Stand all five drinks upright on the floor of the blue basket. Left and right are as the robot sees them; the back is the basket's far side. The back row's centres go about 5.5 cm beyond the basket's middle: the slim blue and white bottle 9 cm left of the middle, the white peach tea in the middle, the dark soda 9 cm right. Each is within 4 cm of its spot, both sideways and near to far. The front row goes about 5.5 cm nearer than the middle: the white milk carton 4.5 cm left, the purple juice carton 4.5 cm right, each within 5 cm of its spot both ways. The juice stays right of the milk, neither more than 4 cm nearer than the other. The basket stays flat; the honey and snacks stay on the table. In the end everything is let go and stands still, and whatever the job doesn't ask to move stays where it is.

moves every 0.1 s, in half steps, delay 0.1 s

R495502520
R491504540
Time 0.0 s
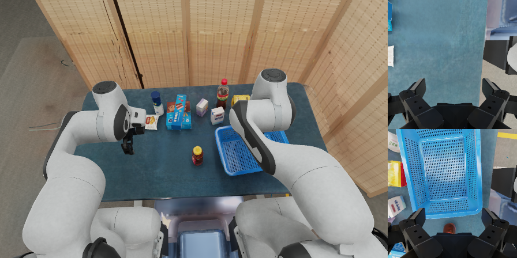C559 R552703368500600502508502400085e561619250 L430707358501600496506496400085e436618243

R479510586
R470516623
R460524655493502499500
R454532674490502499500
R449536683489504501500
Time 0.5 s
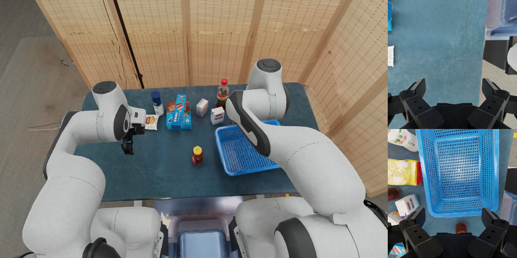C559 R549702383501600506508506401085e560615263 L430707358501600496506496400085e436618243

R449538686489504501500
R449534686492504500500
R451530684493504502500
R452526683494504500500
R455524680496504499500
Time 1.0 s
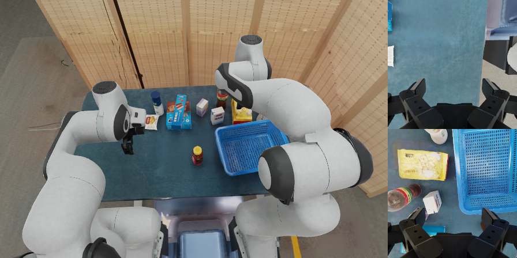C559 R540707418499600503507503400085e556613301 L430707358501600496506496400085e436618243

R455524677494504497500
R457524674493504496500
R464524661493504496500
R468522646493502496500
R479520613494502495500
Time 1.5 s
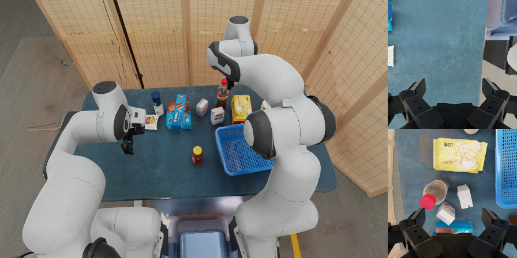C559 R533709445498600502507503400085e554622326 L430707358501600496506496400085e436618243

R485516586494502495500
R492510551495504493500
R497504527497504495500
R501500511497502495500
R503500503497502495500
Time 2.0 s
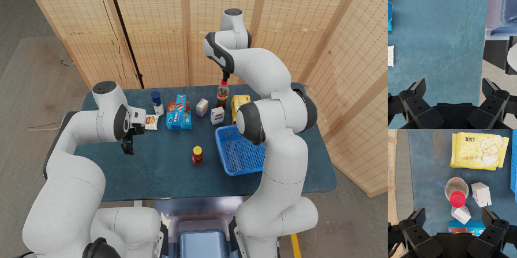C559 R530711458497600501506501400085e552632340 L430707358501600496506496400085e436618243

R503502500497502495500
R503504500497502495500
R501506501
R500506503
R500506503
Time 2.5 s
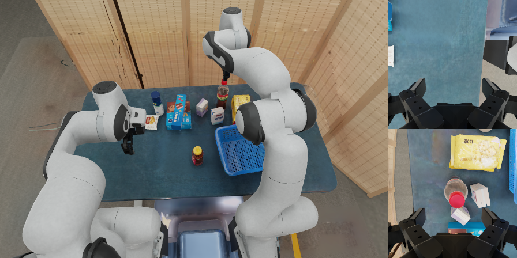C559 R530711458499600500506500400085e552632340 L430707358501600496506496400085e436618243

R500504503
hold
hold
hold
hold
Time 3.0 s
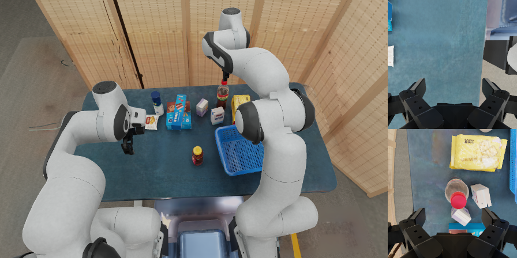C559 R530712458500600500505500400085e551633341 L430707358501600496506496400085e436618243

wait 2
R504518493
R508538485
R509556484
R511570485
R511564488
R509556492
R510534495
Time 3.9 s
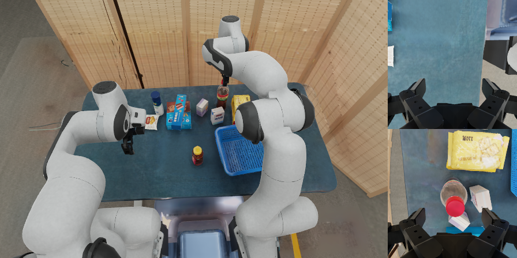C559 R530720456500600498505498400085e551634341 L430707358501600496506496400085e436618243

R508518497
R510510498504500501460
R508508500506500500460
R508508500504500501460
R508508497504500501460
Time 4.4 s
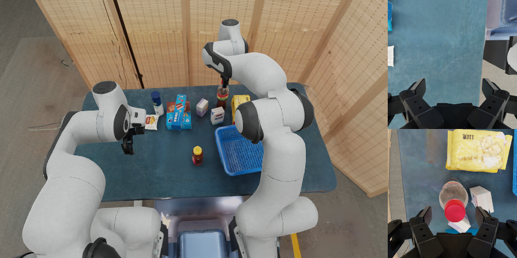C559 R531723456500600498505498400059e551634342 L430707358501600496506496400085e436618243

R508508497503500500460
R508508497503500500460
R508508497503500500471
R507508495503500500471
R508508494503500500471
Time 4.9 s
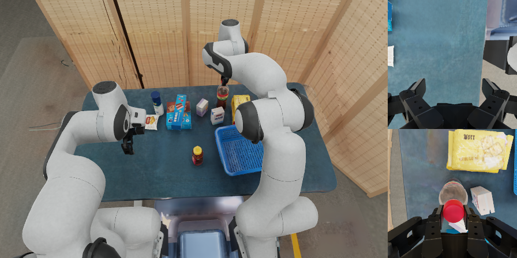C559 R531723457500600499505499400029e551634342 L430707358501600496506496400085e436618243

R505508494
R507506495
R505506497
R505506497
R505506497
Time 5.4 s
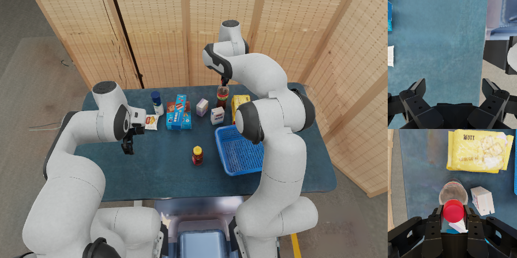C559 R531723456500600500505500400029e552633341 L430707358501600496506496400085e436618243

R504506498
R503484500
R503462500
R497412503
R492362503
R490316505
R489290503
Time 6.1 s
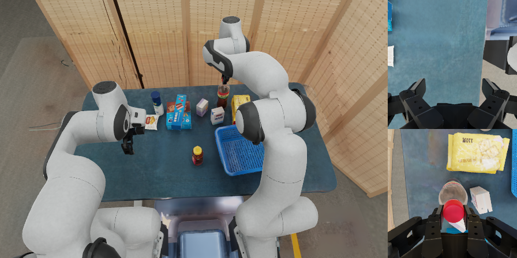C559 R531717456501600500505499400029e552632340 L430707358501600496506496400085e436618243

R497310492
R505342480
R531394447499496501490
R558430420499494501490
R587458388497490503490
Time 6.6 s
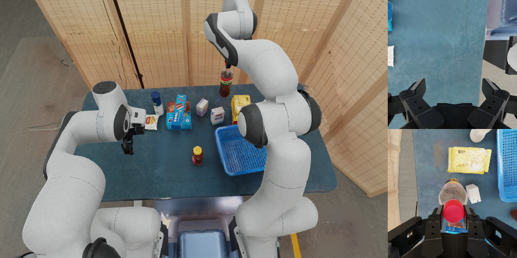C559 R534690454501600501504501400029e553628334 L430707358501600496506496400085e436618243

R606470361497488503490
R612474345499486504490
R607474338500486506490
R600474337502486507490
R595476340505486507490
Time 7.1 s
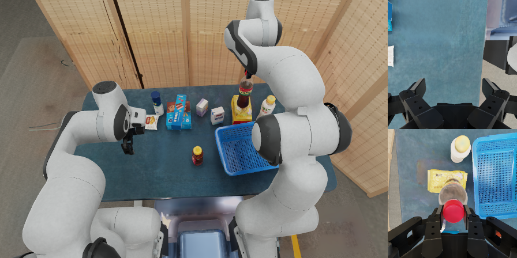C559 R556688433504600497508497400029e558617315 L430707358501600496506496400085e436618243

R591478345506486508490
R591478351506486508490
R584484361506488508490
R579488372507488507490
R560512403509488505490
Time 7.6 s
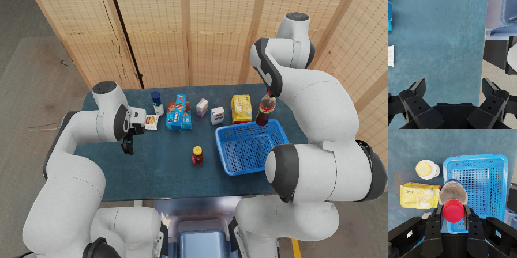C559 R577688406502600497512496401029e561611291 L430707358501600496506496400085e436618243

R541534430507490504490
R519578461506490503490
R503610484504492501490
R497620497504492501490
R497616503503492500490
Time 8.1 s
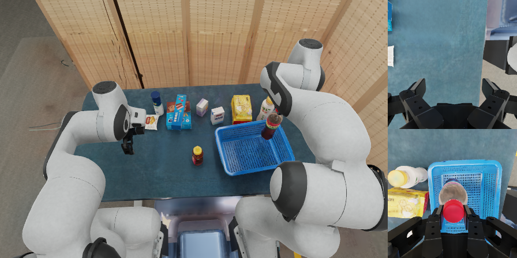C559 R584703394500600499514499401029e561611281 L430707358501600496506496400085e436618243

R502582507503492500490
R505552512503494500490
R507514517503494500490
R507490517504494501490
R507476517504494501490
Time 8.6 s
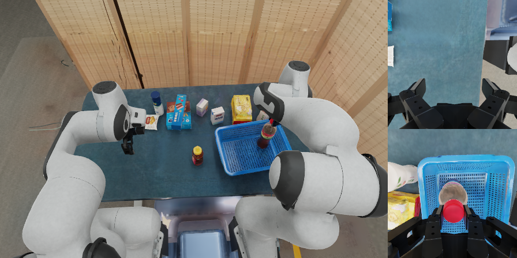C559 R583721393500600498515498401029e562611286 L430707358501600496506496400085e436618243

R507472517504494501490
R507484517504494501490
R507494517504494501490
R505500515
R503506511
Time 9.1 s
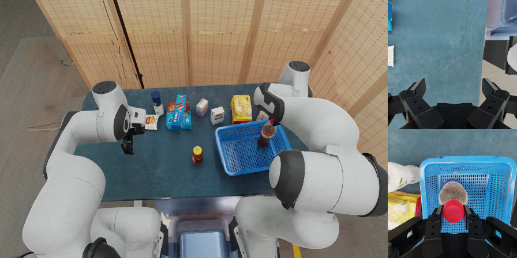C559 R583722394501600499516499401029e562611286 L430707358501600496506496400085e436618243

R502506510
R502502510
R502502507
R502502507
R502502507
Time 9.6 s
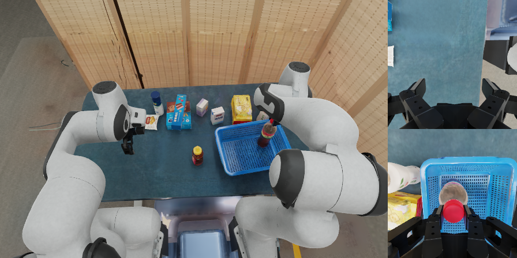C559 R584722394501600500517500401029e562611287 L430707358501600496506496400085e436618243

R500502508
R500502508
R499502507
R499502507
R499502507
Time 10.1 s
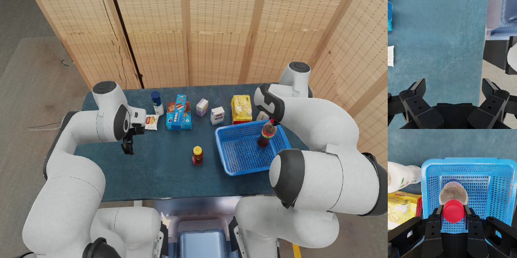C559 R584722394501600500518500402029e562611287 L430707358501600496506496400085e436618243

R499502507
R499502507
R499502504
hold
hold
hold
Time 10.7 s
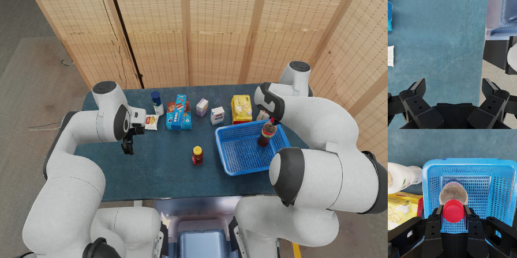C559 R584722395501600500518500402029e562611288 L430707358501600496506496400085e436618243

hold
R497498500499502501518
R497496500500502500518
R496476499500500500540
R494458500500500500540
R478438507499500501536
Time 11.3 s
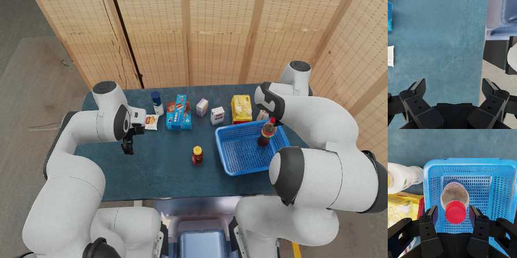C559 R584722396500600501518501402055e562611288 L430707358501600496506496400085e436618243

R460424512496498504524
R429442525495496509512
R407466535495494509500
R385508547493494510500
R374544559491494513500
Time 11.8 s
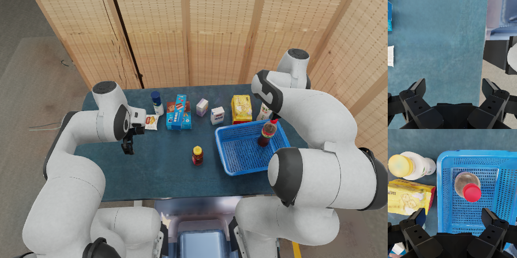C559 R575713403496600502520503402085e561611290 L430707358501600496506496400085e436618243

R369566568489494512500
R370578579491496513500
R371580584492496512500
R373576585492498512500
R374572583492496512500
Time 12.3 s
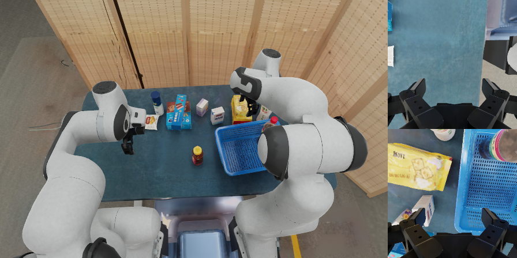C559 R551727416486599498526501403085e559614308 L430707358501600496506496400085e436618243

R374570583492496512500
R384562576493498510500
R396558568495498509500
R423542550497500506500
R447528536
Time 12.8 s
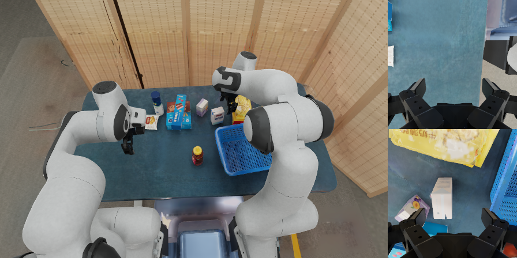C559 R530743429479597493530500405085e555624329 L430707358501600496506496400085e436618243

R469504520
R481486507
R486476501
R487472496
R487474494
